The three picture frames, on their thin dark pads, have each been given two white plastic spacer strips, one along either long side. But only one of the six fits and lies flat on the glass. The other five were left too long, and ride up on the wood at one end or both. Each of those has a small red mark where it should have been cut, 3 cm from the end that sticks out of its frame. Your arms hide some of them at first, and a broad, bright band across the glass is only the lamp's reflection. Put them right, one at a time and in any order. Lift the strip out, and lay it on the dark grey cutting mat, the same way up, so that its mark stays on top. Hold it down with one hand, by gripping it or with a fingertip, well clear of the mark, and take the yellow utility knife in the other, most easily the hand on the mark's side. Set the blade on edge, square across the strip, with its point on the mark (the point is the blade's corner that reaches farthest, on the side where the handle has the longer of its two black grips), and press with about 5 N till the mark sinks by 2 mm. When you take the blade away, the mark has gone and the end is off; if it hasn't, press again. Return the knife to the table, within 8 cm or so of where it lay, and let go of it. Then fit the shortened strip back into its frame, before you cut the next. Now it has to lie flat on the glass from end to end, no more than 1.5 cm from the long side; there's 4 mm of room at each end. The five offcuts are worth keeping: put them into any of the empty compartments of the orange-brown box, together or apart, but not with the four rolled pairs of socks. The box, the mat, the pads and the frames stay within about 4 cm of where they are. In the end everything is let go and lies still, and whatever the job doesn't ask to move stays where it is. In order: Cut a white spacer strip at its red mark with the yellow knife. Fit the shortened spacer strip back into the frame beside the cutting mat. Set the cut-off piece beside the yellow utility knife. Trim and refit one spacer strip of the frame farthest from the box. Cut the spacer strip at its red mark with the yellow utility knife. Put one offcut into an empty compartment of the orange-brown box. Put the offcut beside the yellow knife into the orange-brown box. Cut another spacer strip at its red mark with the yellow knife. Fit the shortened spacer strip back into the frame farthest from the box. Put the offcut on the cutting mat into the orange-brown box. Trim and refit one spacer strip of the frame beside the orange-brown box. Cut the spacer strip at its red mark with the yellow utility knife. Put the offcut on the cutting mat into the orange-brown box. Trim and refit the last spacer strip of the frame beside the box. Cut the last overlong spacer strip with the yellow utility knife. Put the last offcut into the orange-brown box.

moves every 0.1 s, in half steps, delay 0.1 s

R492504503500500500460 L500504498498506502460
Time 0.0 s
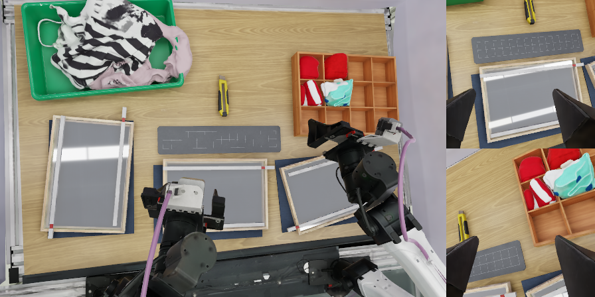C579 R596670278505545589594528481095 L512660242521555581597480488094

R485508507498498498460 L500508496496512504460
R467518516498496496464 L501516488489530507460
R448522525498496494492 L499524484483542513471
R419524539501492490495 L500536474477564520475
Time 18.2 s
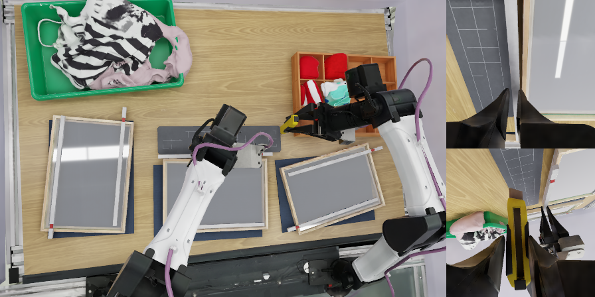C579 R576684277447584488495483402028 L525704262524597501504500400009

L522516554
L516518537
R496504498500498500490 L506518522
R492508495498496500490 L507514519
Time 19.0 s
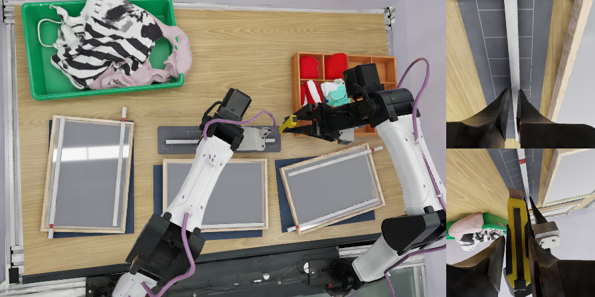C579 R575685277447584487496482402028 L529712270523597500503499400009

R465560480500488500490 L500510504
R475556488502490500490 L498510502
R484542497504494500490 L498510502
R490532499 L498512502
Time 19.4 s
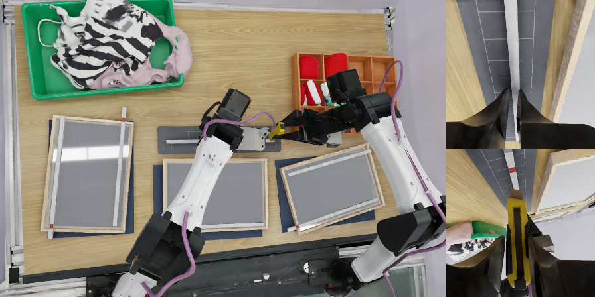C579 R570691273448584483501480402028 L529713270524597500503499400009

R492524497 L496510502
R492520495 L496508502
R492518495 L496508500
R494516494 L496508500
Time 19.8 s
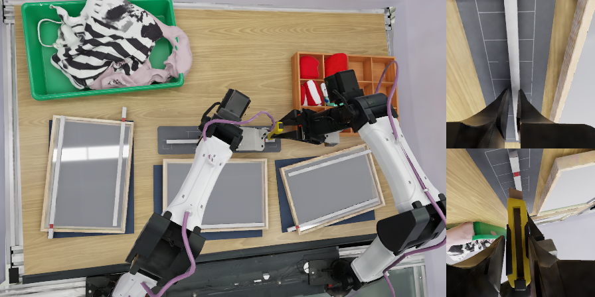C579 R570693274448584484501482402028 L529713270524597500503499400009

R494516494 L496508500
R494514494 L498508500
R494514494 L498508500
R496510496 L498508500
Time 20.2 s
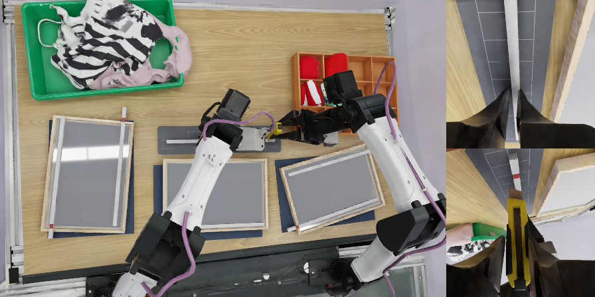C579 R570694274448584484502482402028 L529713270524597500503499400009

R498506498 L498508500
L498508500
L496508502
L498508500
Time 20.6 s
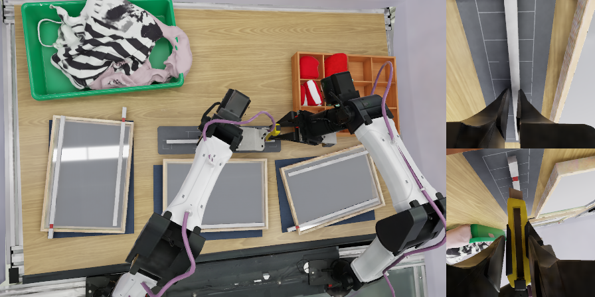C579 R569695273448584483503482402028 L529713270524597500503499400009

L498508500
R501500492 L498508500
R499500486496500500490 L496508500
R499498486 L496508500
R498490494 L498508500
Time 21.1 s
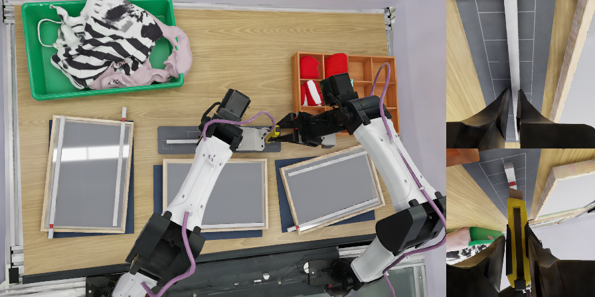C579 R569696272449584482503480402028 L529713270524597500503499400009

R498488498 L496508500
R498490498 L498508500
R500494498 L498508500
R500498498498500500490 L498508500
R500498498 L496508500
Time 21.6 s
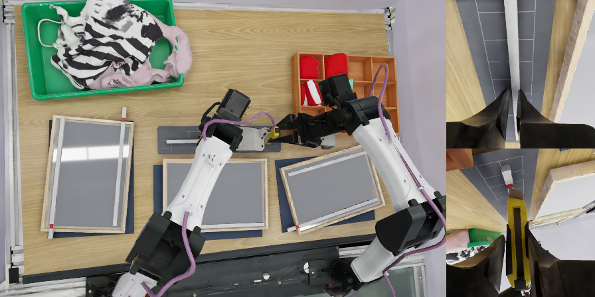C579 R569697272449584481503480402028 L529713270524597500503499400009

R500500500 L498508500
R500502500498500500490 L498508500
L498508500
L498508500
L496508500
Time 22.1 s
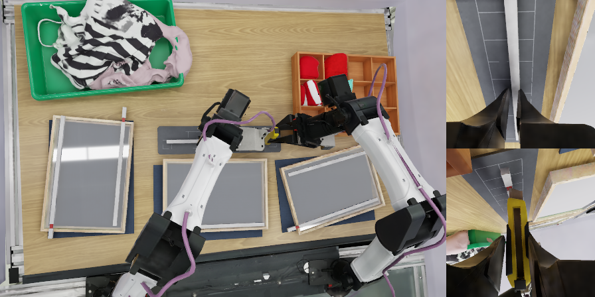C579 R569697271449584481503479402028 L529713270524597500503499400009

L498508500
L496508500
L498508500
L498508500
L498508500
R500500500 L498508500
R500502500 L498508500
L498508500
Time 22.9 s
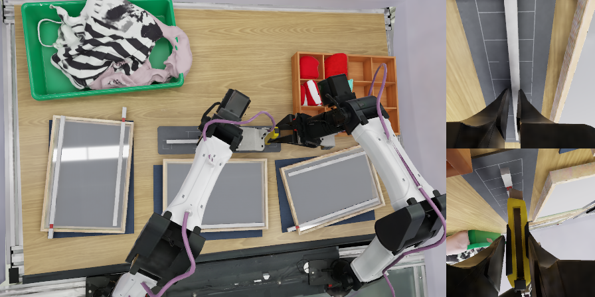C579 R569697271449584480503479402028 L529713270524597500503499400009

R500504500 L498508500
R502506500498500498490 L496508500
R502506500 L498508500
R502506498 L498508500
R502506498 L498508500
R502506498 L498508500
R502506498 L498508500
R502506498 L496508500
R502506498 L498508500
R502506498 L498508500
R502506498 L498508500
R502506498 L498508500
R502506498 L496508500
R502506498 L498508500
R502506498 L498508500
R500506498 L498508500
R500506498 L496508500
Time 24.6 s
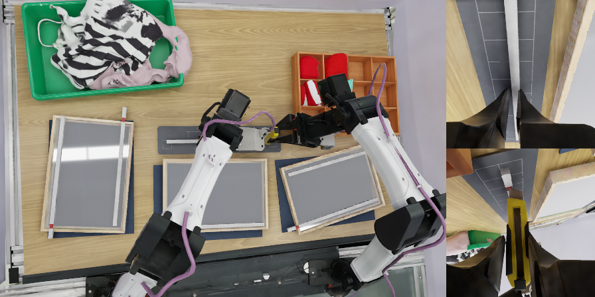C579 R569698271449584480503478402028 L529713270524597500503499400009

R500504498 L498508500
R502504498 L498508500
R504504498 L498508500
R506504498 L498508500
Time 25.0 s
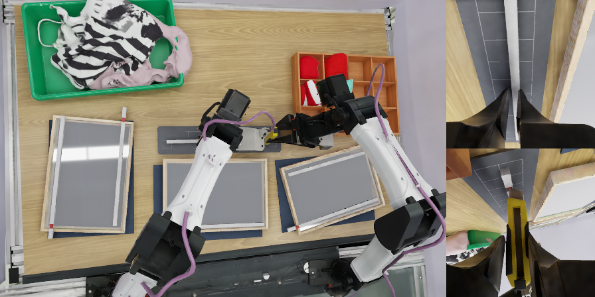C579 R569698271448583480503479402028 L529713270524597500503499400009

R506504498 L496508500
R506504498 L496508500
R506504498 L496508500
R506504498 L498508500
R506504498 L498508500
R506504498 L498508500
R506504498 L496508500
R506504498 L498508500
R506504498 L498508500
R506504498 L498508500
R504504498 L498508500
R504504496 L498508500
R502496498 L498508500
R502488498502500498490 L498508500
R500476500504500498490 L498508500
R498466500508500501490 L498508500
R498456502510500503490 L498508500
R498450502512500503490 L498508500
R498450502512500503490 L496508502
R498450502512500503490 L498508500
R494450504512500505490 L496508500
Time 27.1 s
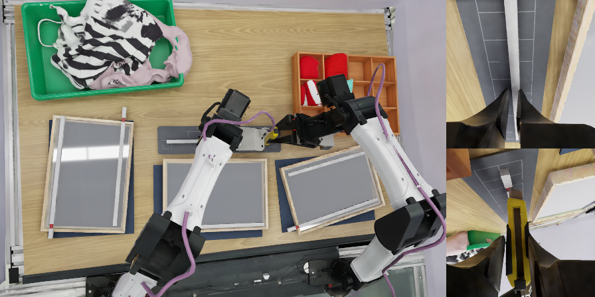C579 R569698271449584480503479402028 L529713270524597500503499400009

R492448503512500507490 L496508500
R492450503512500507490 L498508500
R492448503512500507490 L498508500
R490450505511500509490 L496508500
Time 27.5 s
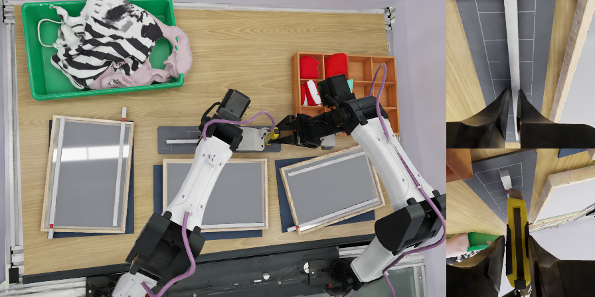C579 R570698271451585481503479402028 L529713270524597500503499400009

R486456505509500511490 L498508500
R484468505505500512490 L498508500
R484482505501500510490 L498508500
R486490505499500510490 L498508500
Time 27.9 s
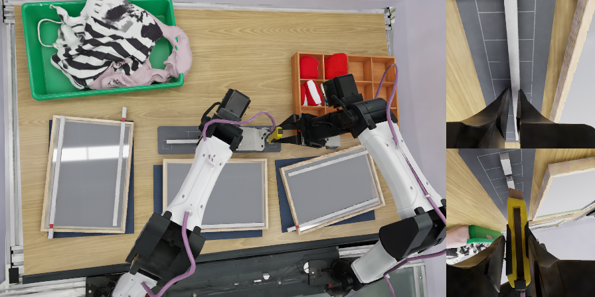C579 R570693271451586484503483401028 L529713270524597500503499400009

R488494505500500506490 L498508500
R492496505 L496508500
R496498506 L498508500
R498504504 L496508500
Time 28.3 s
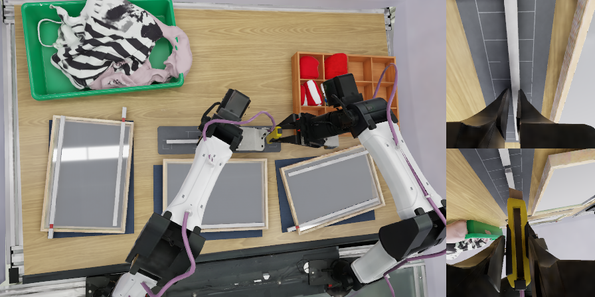C579 R569691271448584484504484401028 L529713270524597500503499400009

R502506504 L498508500
R502508502 L498508500
R502510502 L498508500
R502512500 L498508500
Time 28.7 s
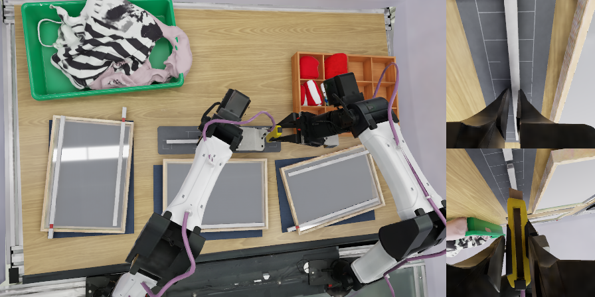C579 R568690272447584485504485401028 L529713270524597500503499400009

R502512498 L498508500
R502510498 L498508500
R502508500 L498508500
R502506498 L498508500
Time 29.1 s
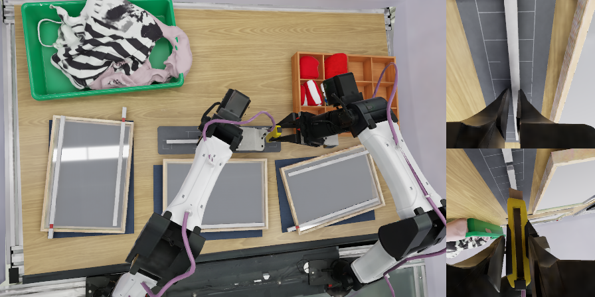C579 R568691272447584485504484401028 L529713270524597500503499400009

R502504500 L498508500
L498508500
L498508500
L496508500
R506496502 L498502500
R512492507500502500490 L498496500
R521480513502504500490 L498480500
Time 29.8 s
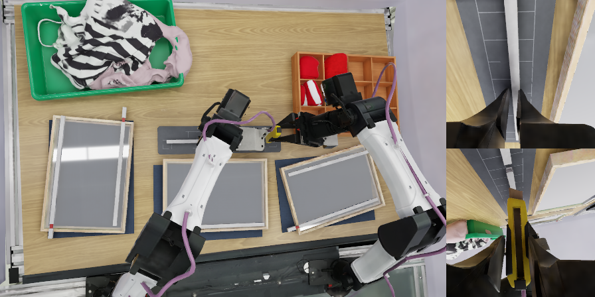C579 R568692272448584484504483402028 L529713270524597500503499400009

R529470520504504498490 L496466500
R532466524512498495490 L494442496
R536466527521492489490 L493418491
R529482518535476482490 L490402477502500500492
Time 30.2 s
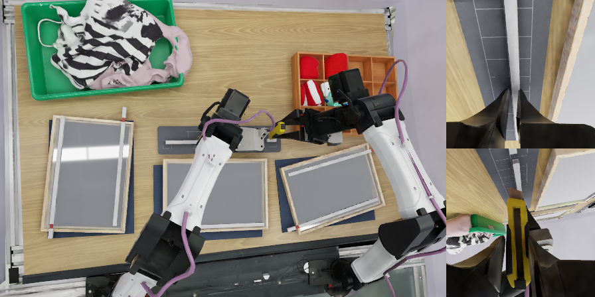C579 R570687274448584487503486401028 L528712270523597499504498400009

R521494511546462475490 L487390461
R507504509560446468490 L476388436506502500492
R495502512575434463490 L470392416508502501492
R479498517585426460490 L459414393508502503492
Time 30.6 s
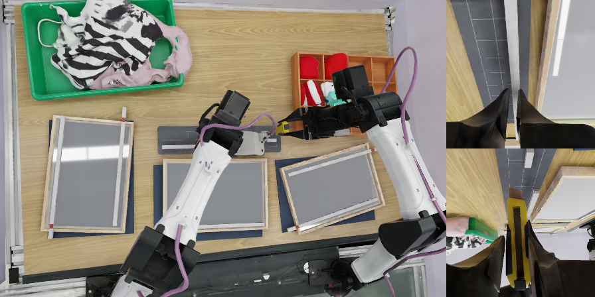C579 R573689276459591493516500401028 L525704265522597497504496400009

R475494520591422458490 L458438385506502504492
R477490537595424456490 L460454383508502505492
R478492551595426454490 L463462393510500503492
R473490566598430451490 L465464403512498501492
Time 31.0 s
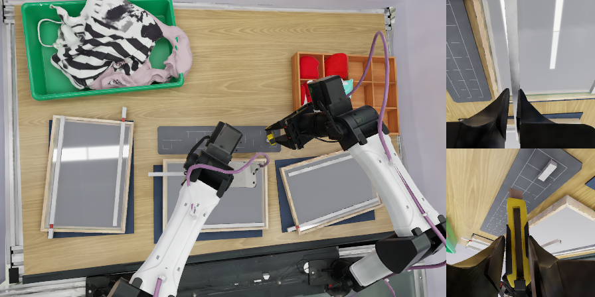C579 R567692274475596510553523419028 L517698245518598495501495400009

R469486576598432449490 L468464410512498501492
R462478590598436445490 L473466426512496499492
R455468599600440445490 L478470436510496499492
R446460617600446443490 L485474457510496499492
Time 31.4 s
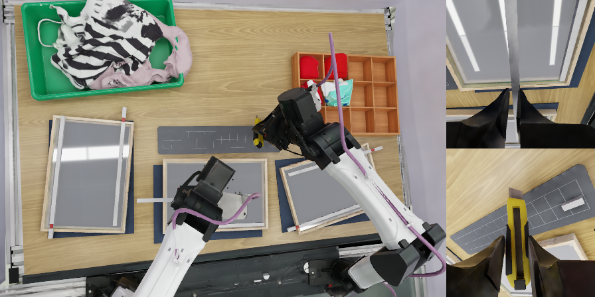C579 R560696278487592537583530453028 L511696230516599496500496400009

R441468624598452439490 L490476469508496499492
R435482632590464440490 L497478484506496498492
R428492637582472443490 L499480492506496498492
R433494634571482457490 L500480496506498498492
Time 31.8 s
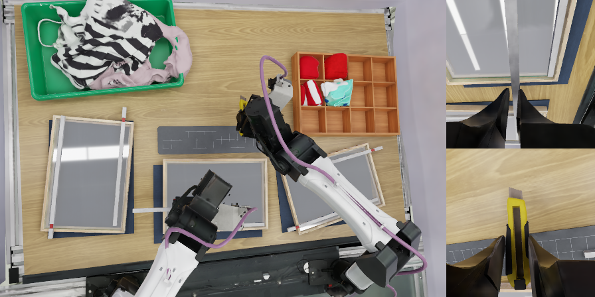C579 R549699289494576565598517489028 L510695226516599498501498400009

R439488624564490468490 L502480498506498498492
R457490599551496481490 L502480498506498498492
R468496582541502489490 L502480498506498498492
R482500559532504496490 L502482498506498496492
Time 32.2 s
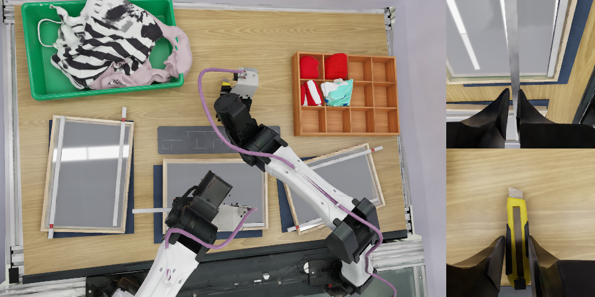C579 R540707301498563577600502501028 L510695226516599499501499400009

R487502547528506500490 L500486498
R492494536526506502490 L500492498
R494492530522506503490
R498494524518506501490
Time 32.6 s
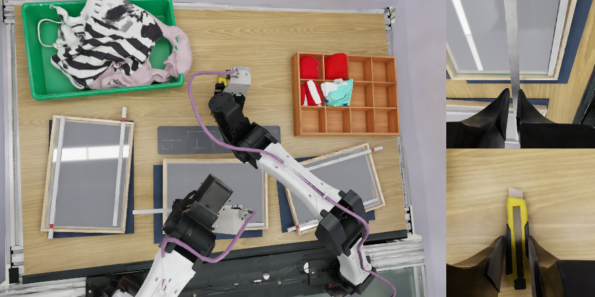C579 R538712305499559581600500502028 L510693226518598502502502400009

R503496518516506499490
R503496516514504499490
R505498514514504499490
R505498512512504499515
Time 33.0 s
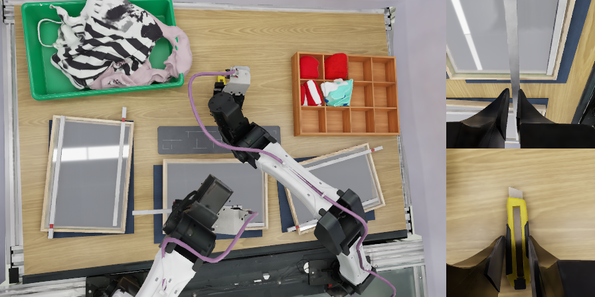C579 R537711306498557582600502501028 L510693225518598502502501400009

R505498512512504499515
R507498511510504497515
R507498511510504497500
R507498509508504497500
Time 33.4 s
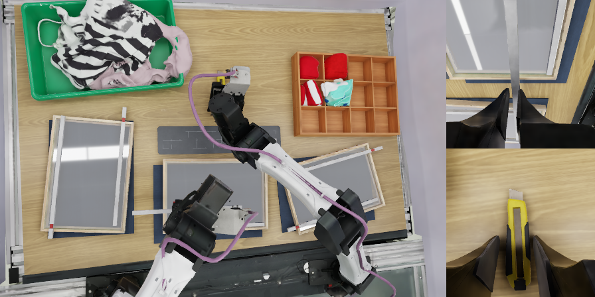C579 R537711307498555583600502501042 L510693225518598502502501400009

R506498506506504498500
R504498504
hold
hold
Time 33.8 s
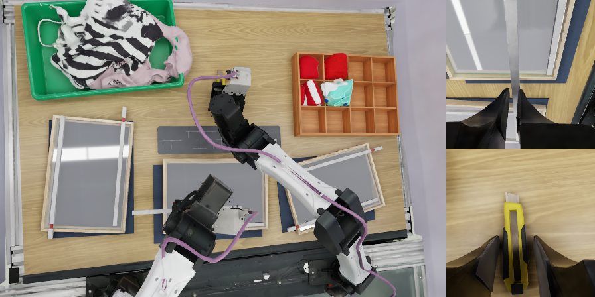C579 R538711308500553585600501500042 L510693225517598502502501400009

R498494500
R498488500
R498474500
R496460500
R498440500
R496420500
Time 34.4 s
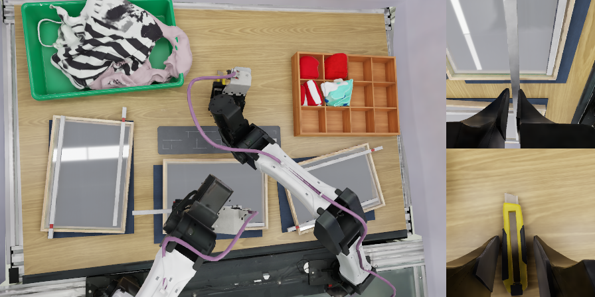C579 R538711308501553585600500499042 L510693225517598501502501400009

R496406502
R494394504
R494398504506500504500
R494400502506500506500
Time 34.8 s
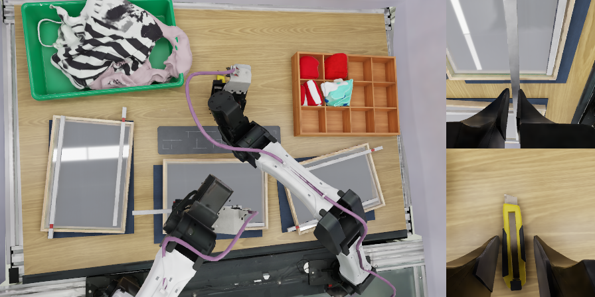C579 R539709308502555584600498499042 L510693225517598501502501400009

R494406502508500507500
R494412502507500509500
R494414504507500509500
R494412506509500509500
